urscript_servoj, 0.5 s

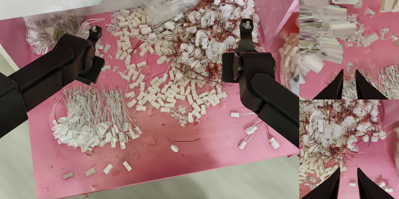R joints -53 35 69 -89 -65 -48 63, 526 -207 113, 37 2 -93, 2 -100 -1, 29. L joints 62 -24 -88 63 79 21 -68, 523 169 33, 0 0 -100, -33 -95 0, 20. Camera 117 -10 1053, 33 1 -95, 3 -100 0
servoj([-0.9167, 0.6192, 1.2101, -1.5561, -1.1328, -0.8378, 1.0975]) # right
rq_move(180) # right
servoj([1.0741, -0.4171, -1.5388, 1.0956, 1.3778, 0.3676, -1.1873]) # left
rq_move(204) # left

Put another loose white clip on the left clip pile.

rq_move(179) # right
servoj([1.0767, -0.4196, -1.5391, 1.0986, 1.3767, 0.3662, -1.1807]) # left
rq_move(205) # left
